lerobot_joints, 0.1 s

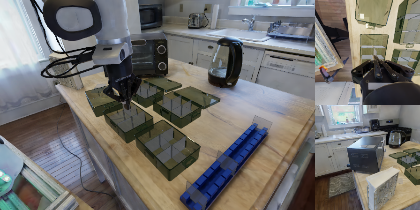R joints -44 -8 11 -155 5 149 71, 343 -226 90, 3 -2 -100, 96 -29 3, 2. Camera 9 -560 384, 71 45 -54, 52 -85 -4
{"j1.pos": -44.1, "j2.pos": -7.9, "j3.pos": 11.2, "j4.pos": -155.3, "j5.pos": 4.8, "j6.pos": 148.6, "j7.pos": 70.9, "grip.pos": 2}

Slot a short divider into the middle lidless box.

{"j1.pos": -44.2, "j2.pos": -7.4, "j3.pos": 11.2, "j4.pos": -155.5, "j5.pos": 4.5, "j6.pos": 149.3, "j7.pos": 71.4, "grip.pos": 0}
